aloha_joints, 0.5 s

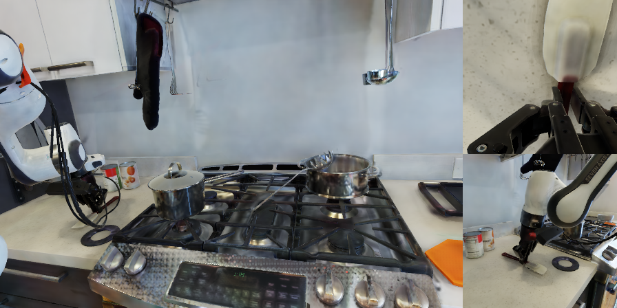R joints 27 10 16 -132 -17 157 27, 406 -423 19, 13 -22 -97, 86 50 0, 17. Camera -593 -25 438, 61 -74 -26, -79 -61 -10
[0.473, 0.177, 0.287, -2.310, -0.304, 2.748, 0.470, 0.19]

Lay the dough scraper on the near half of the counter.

[0.482, 0.195, 0.280, -2.293, -0.307, 2.751, 0.473, 0.00]
